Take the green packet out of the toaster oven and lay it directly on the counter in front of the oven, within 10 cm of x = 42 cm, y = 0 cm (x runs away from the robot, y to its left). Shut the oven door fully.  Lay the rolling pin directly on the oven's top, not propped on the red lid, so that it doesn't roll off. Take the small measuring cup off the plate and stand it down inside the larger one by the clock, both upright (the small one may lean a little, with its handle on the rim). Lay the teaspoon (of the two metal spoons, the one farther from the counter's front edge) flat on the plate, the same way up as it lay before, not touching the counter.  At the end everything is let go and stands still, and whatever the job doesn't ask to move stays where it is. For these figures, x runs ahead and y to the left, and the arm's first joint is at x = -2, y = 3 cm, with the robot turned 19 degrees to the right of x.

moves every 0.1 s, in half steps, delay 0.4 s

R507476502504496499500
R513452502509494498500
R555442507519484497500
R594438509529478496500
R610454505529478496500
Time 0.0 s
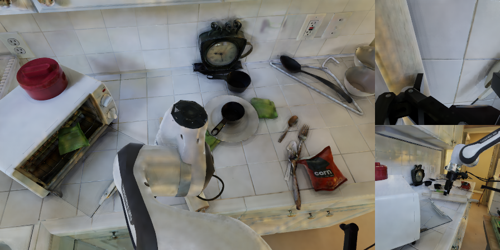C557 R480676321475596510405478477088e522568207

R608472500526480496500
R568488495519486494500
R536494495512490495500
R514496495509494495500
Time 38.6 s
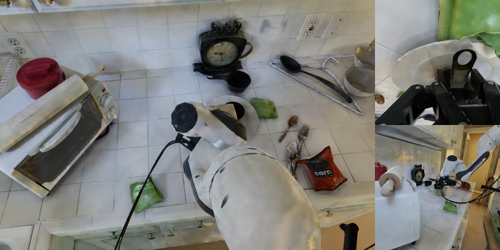C557 R534682365539579546423501563040e521572236

hold
hold
hold
hold
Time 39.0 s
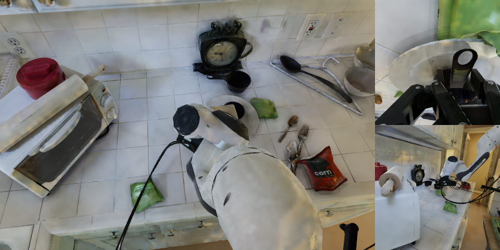C557 R534682366539579548422500562040e521572237

hold
R499498499500500500460
R499498499500502500460
R500498497500502500464
R501498499500500500474
R501498499500500500477
R501498499500500500477
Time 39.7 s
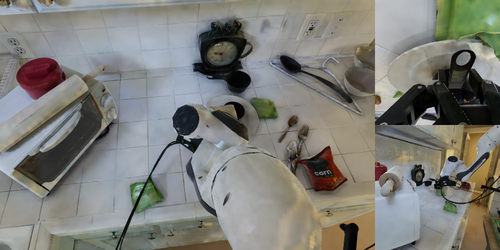C557 R533682366538579548422500562031e521572237

R501474499500500500477
R500452497
R503418516
R508392533
R519412569496502498490
R525442599494504497490
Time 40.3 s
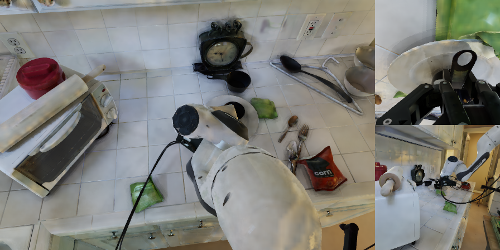C557 R533681366538579548422499562024e521572236

R528480623493504498490
R528510644493504501490
R529524654493502501490
R530526659493502501490
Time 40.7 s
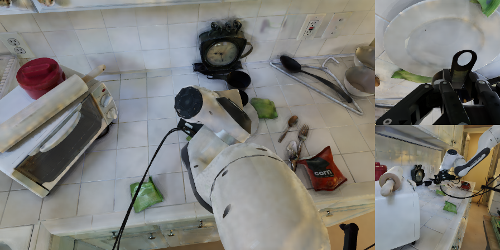C557 R535670371538578550422498563024e520571233

R526522639493502501490
R518516618494502503490
R509512578
R503506548
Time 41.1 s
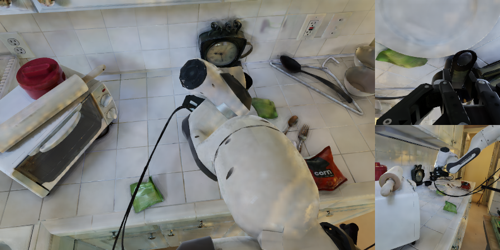C557 R539665387540577549424499565024e522576245

R500504524
R499500511
R500500506
R498502504493500501490
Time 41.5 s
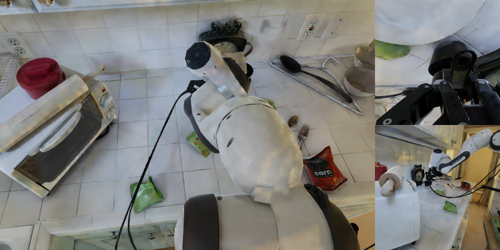C557 R543668404541578548424499565024e524585259

R498502504
R498504504
R500504503
hold
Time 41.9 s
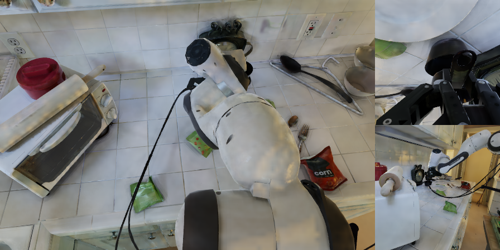C557 R543667406541578548424499566024e525587261

hold
hold
hold
hold
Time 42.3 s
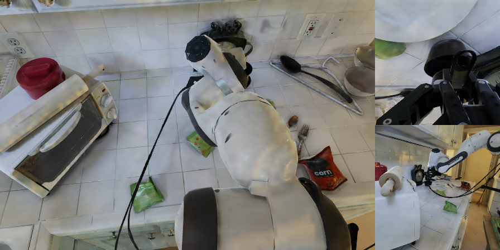C557 R543668406540579546424501565024e524587262

R503520497
R504540499
R504558499
R503568500
R500562503
R498552504507500499490
R499530501509500498490
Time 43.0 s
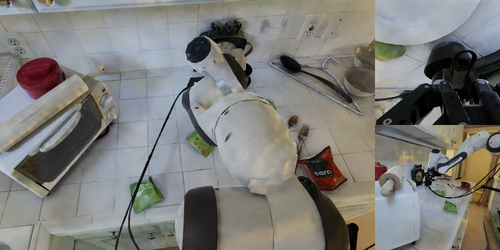C557 R543671406540580545424501566024e524588263

R499514501509500498490
R499502501509498498490
R499500499507498499490
R499500499507498499490
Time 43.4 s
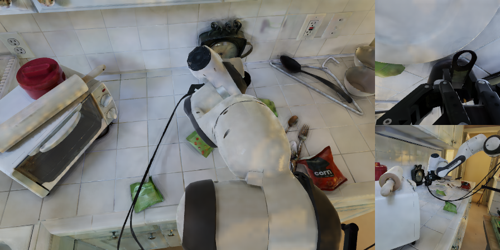C557 R543680406540581543425502566024e525591266

R499502499507500499490
R499502496
R500500494
R499500493
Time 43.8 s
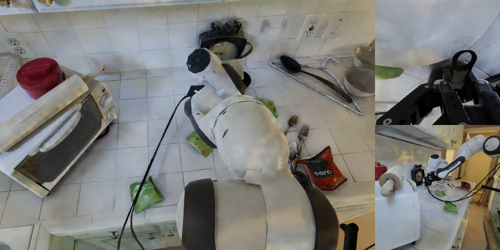C557 R543681407540580544425502566024e525591267

R499500493
R499498493500500500514
R500498494500500500514
R502498496500500500514
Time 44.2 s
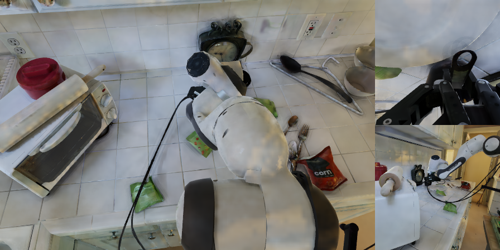C557 R543681407540579546425500566024e524591267

R501496499500500500505
R493472493
R485450487
R504430456496498504500
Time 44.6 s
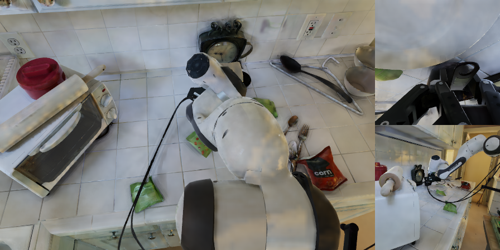C557 R543681406540579546425500566035e524591266

R525420426491498508500
R572448397479496516500
R611478381472494520500
R634506376466494522500
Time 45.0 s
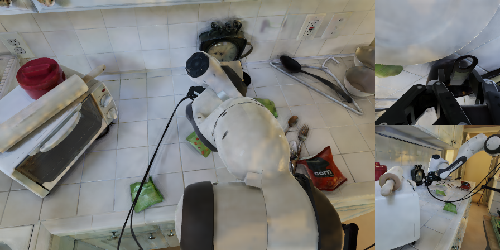C557 R543678406540578548424499566037e524589264

R639522379466492522500
R633528385466490525500
R624528390468490527500
R614524399470490527500
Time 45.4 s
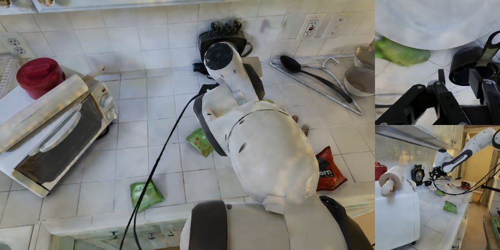C557 R551669397536582544424498565037e526582255

R606518409473488527500
R580514430478488523500
R558508450483490520500
R525502480489492515500
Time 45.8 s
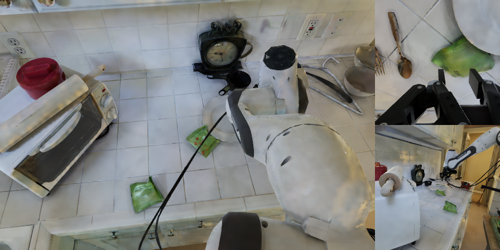C557 R579673376526592529424501565037e533579248

R501498501494492514500
R489498512497494511500
R488498516498494510500
R488498516498494510500
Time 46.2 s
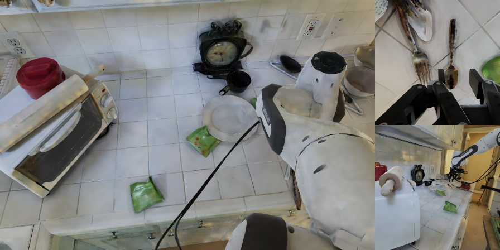C557 R593676364519596519422502563037e537579246

R488498516498494510500
R492500518500496508500
R499502514
R504506510
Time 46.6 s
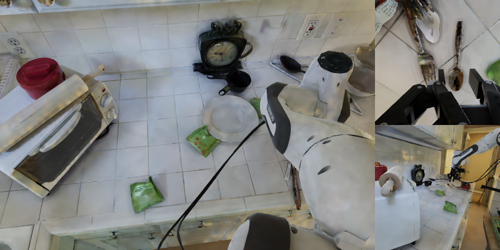C557 R595676362517597517422502562037e538579245

R504506504
R501504501
hold
hold
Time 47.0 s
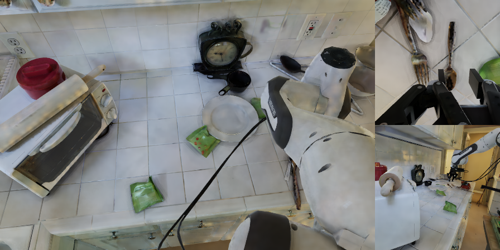C557 R593675363513598517420500561037e539579246

R499496499
R500496497
R500498497
R499498496
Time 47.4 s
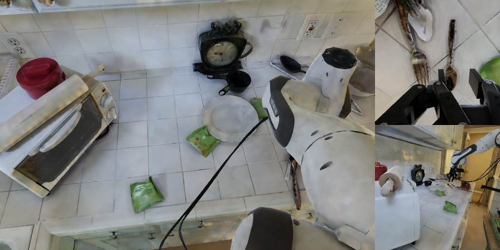C557 R594676364512598517420499560037e540580247

R499498496
R499498496
R499498496
R503518497500500500494
R506538500500500500494
R510558505
R514574512
R515570516
R516562518
R515550516
R513542518
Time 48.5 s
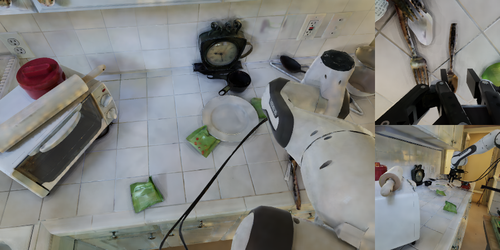C557 R593679364511598516420499560031e540581248

R511530515503498494500
R509520513503498494500
R509512513503498494500
R509508513503498494500
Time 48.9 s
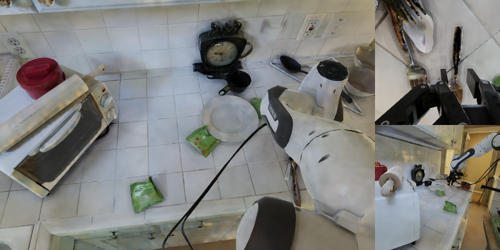C557 R594688364510598516421499561031e542583251

R509508513503498494500
R509508513503498494500
R508508509503498494500
R505508506
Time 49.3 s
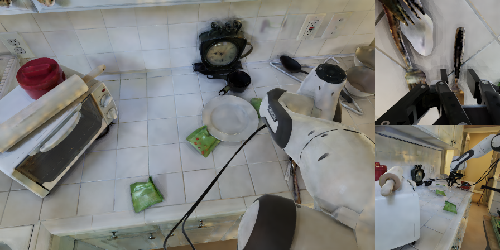C557 R595690365510598516421498561031e543584252

R504506502
hold
hold
hold
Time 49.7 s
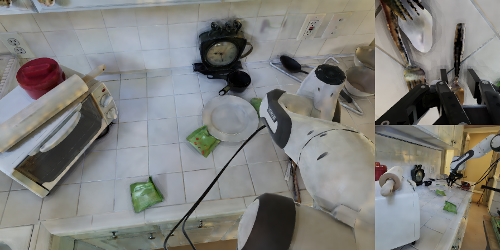C557 R595690366511598518420498561031e543585253

hold
hold
hold
R499500499499502501470
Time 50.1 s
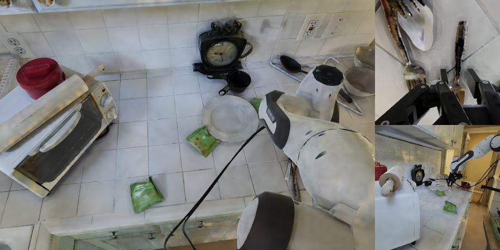C557 R596691366512598518420499560031e543585253

R499498499499502501470
R497500497499502501474
R496500498499500501484
R496500498499500501492
R496500498499500501493
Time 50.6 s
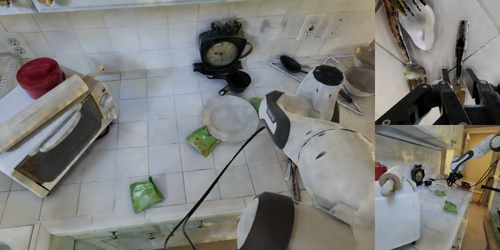C557 R596691366513598518420500560022e543585253

R496474498499500501493
R496448498
R467410505
R437378511
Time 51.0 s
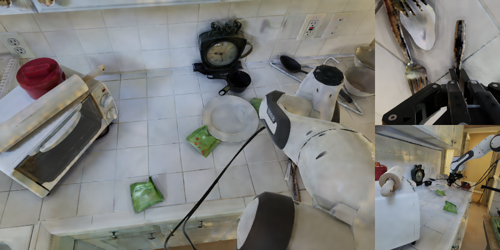C557 R596691366513598518420500560008e543585253

R386398523
R346430526
R323468531
R319494526
R332510523
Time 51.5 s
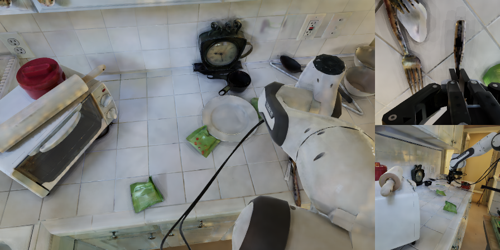C557 R594684367513598517420500560008e541583252

R345514519
R380512514
R412512513
R456506508
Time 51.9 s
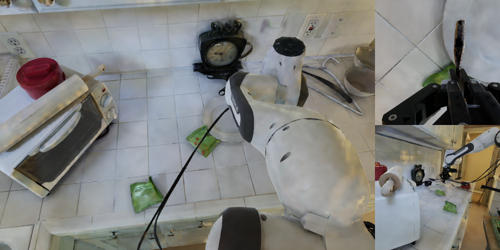C557 R564677375511598518419499559008e532580250

R488502505
R507500505
R511498503
R510496505
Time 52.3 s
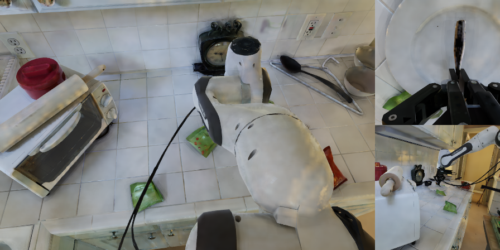C557 R545679377512598517419499559008e528580252

R510496505
R508496503
R507496505
R504496504
R501496504
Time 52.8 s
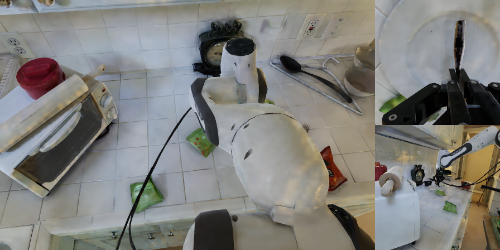C557 R542680377512598517420500560008e527580252

R498498504
R497500503
hold
hold
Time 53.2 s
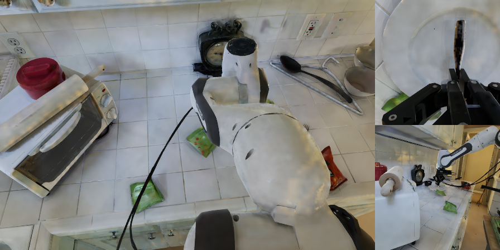C557 R543679377513598517420500560008e527580252

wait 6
R500516500
R499534501
R500544503
R498548504
R498544504
R499538501
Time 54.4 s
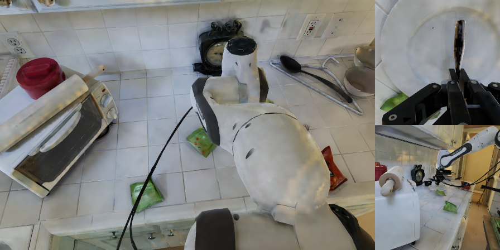C557 R543680378512598517420500560008e527581253

R499524499
R500514497
R500504494
R500502494
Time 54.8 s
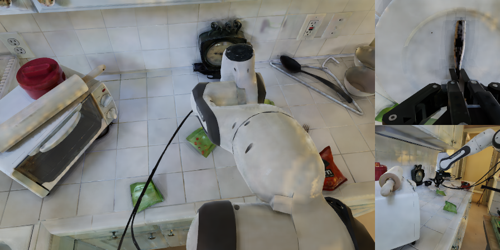C557 R543686378512598516420500560008e528582255

R500502494
R500502494
R502500493
R500500492
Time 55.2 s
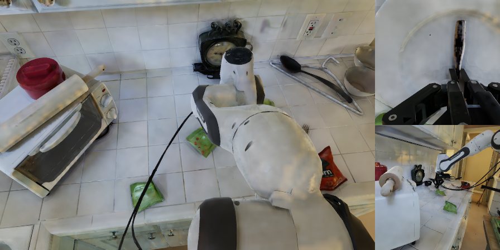C557 R543689379512598516420500560008e528583256

R499500490
R499500490
R499500490
R499500493
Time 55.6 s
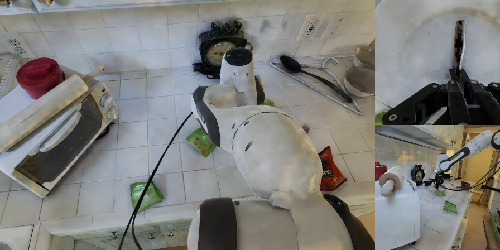C557 R543689379512598517420499560008e528583256

R499500496
hold
hold
hold
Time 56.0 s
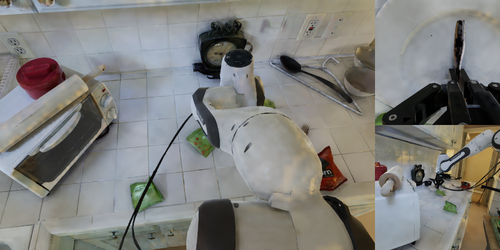C557 R543689379512598518420499560008e528583256

R499500501497500500540
R499500501497500500540
R499498501497500500538
R500498503497500500528
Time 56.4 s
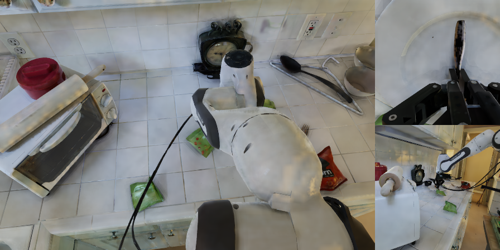C557 R543689378513598517420500560008e528583255

R497476500500500500518
R494456497500502500508
R493420474501502499500
R491390451503500497500
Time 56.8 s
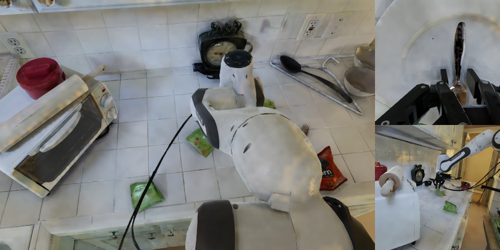C557 R543689377513598517420500560035e528582255

R500388408509500495500
R511400369512500492500
R516426345513500491500
R521442341516498491500
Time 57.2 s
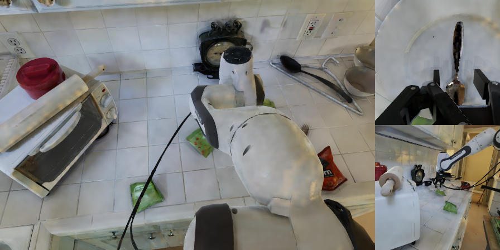C557 R543684377514598517420501560049e527581252

R517458366516498494500
R515470392513496494500
R510482431510494496500
R506490465509494498500
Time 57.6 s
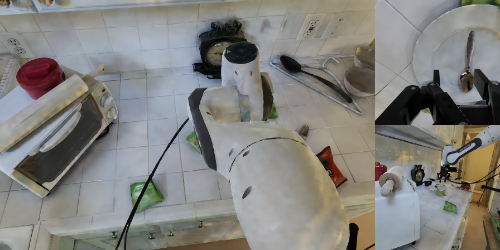C557 R545670363518596520421502561049e523573236

R505496487507494499500
R503498500506494497500
R504498504504494499500
R505496506504494499500
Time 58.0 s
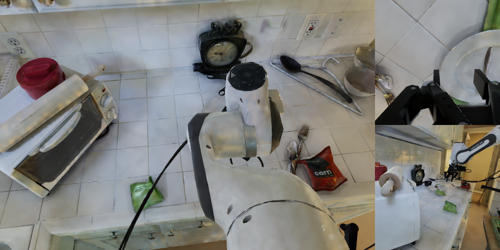C557 R546665347521595524422501562049e519568219

R504496504504496499500
R504496502
hold
hold
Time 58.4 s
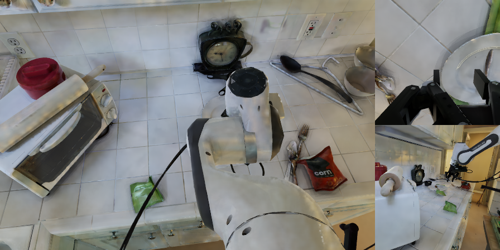C557 R546665346521594525421501561049e519568217

hold
hold
hold
hold
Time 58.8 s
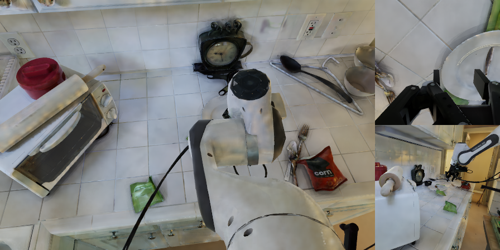C557 R547665346521594527420500560049e518568216

hold
hold
hold
hold
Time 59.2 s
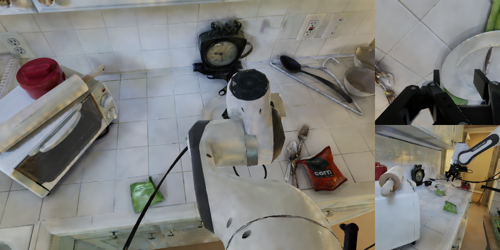C557 R547664346521594527420501560049e518568216

hold
hold
hold
hold
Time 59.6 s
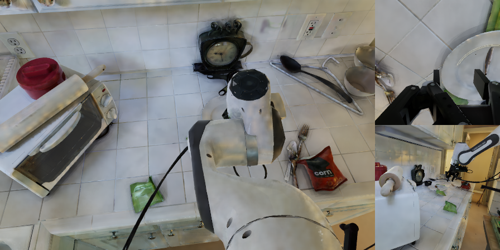C557 R547664346521594527420501560049e518568216

hold
hold
hold
hold
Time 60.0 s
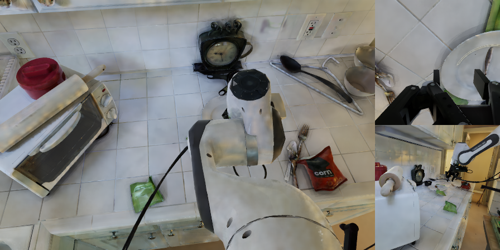C557 R547664346521594527420500560049e518568216

done
